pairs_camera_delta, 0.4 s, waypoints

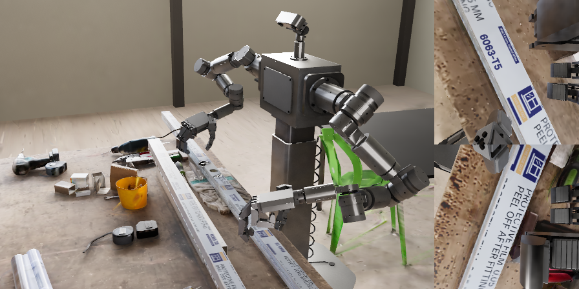R -91 13 2257, 5 95 30, 99 -7 8, 73, tips -59 -51 145, -80 -136 144, -57 -155 142, -6 -90 63. L 154 270 1562, 12 90 42, -92 25 -29, 70, tips -59 73 136, -71 149 129, -51 179 130, -11 105 32. Camera 861, 0 -94 -34

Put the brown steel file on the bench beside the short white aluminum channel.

R: position x=+4 y=+28 z=+11 rotation rx=+0.0 ry=+0.4 rz=+0.2 grip=+1 thumb thumb_x=+0 thumb_y=+0 thumb_z=+0 index index_x=+0 index_y=+0 index_z=+0 middle middle_x=+0 middle_y=+0 middle_z=+0 | L: position x=-3 y=+29 z=+8 rotation rx=+0.0 ry=+0.5 rz=+0.2 grip=+3 thumb thumb_x=+0 thumb_y=+0 thumb_z=+0 index index_x=+0 index_y=-1 index_z=+0 middle middle_x=+0 middle_y=+0 middle_z=+0
